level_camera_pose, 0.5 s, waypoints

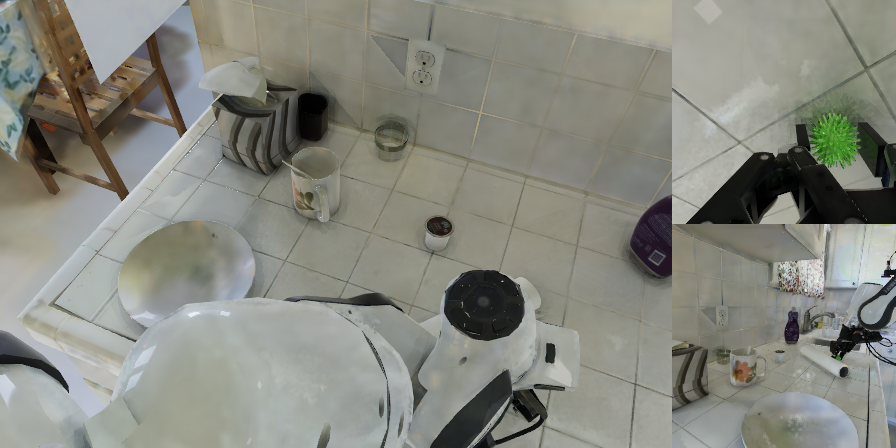R 227 740 323, 29 94 19, -53 0 85, 41. Camera 760, 0 77 64, 100 0 0
R557685331529594519447500585041

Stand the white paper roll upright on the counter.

R555673334530594518448500586075
